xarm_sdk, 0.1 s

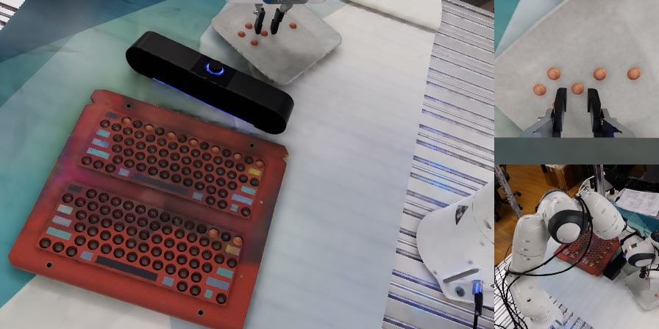R 455 -309 28, -1 1 -100, -88 -48 0, 24. Camera 385 415 733, 1 -50 -87, -93 -31 18
arm.set_servo_cartesian([455.2, -309.5, 28.1, 180.0, 0.7, -61.2])
arm.set_gripper_position(253)

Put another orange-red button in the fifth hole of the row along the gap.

arm.set_servo_cartesian([455.8, -310.3, 26.1, 180.1, 0.4, -61.3])
arm.set_gripper_position(242)
